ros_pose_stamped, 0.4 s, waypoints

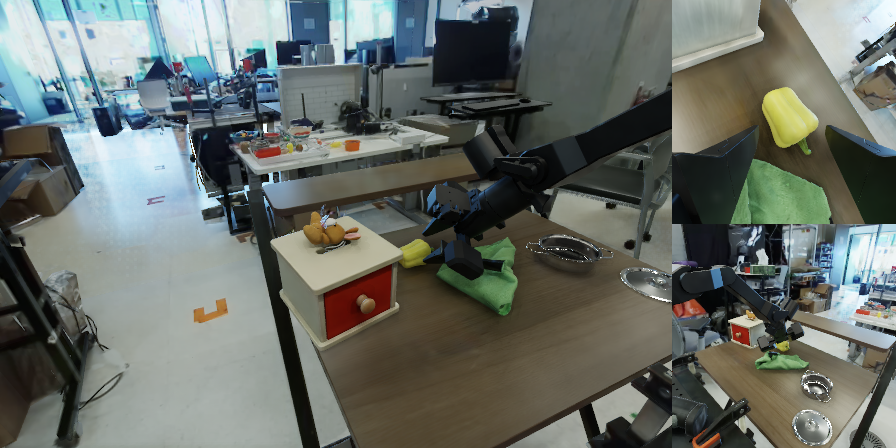R 628 112 45, 56 40 -73, 80 -49 34, 61. Camera 199 450 365, 84 -30 -46, -36 -93 -4
pose: {position: {x: 0.6277, y: 0.1119, z: 0.0452}, orientation: {x: -0.781, y: -0.504, z: -0.368, w: 0.018}}
gripper: {position: 0.0608}

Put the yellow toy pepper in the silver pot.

pose: {position: {x: 0.6432, y: 0.1239, z: 0.0252}, orientation: {x: -0.781, y: -0.502, z: -0.372, w: 0.020}}
gripper: {position: 0.0607}
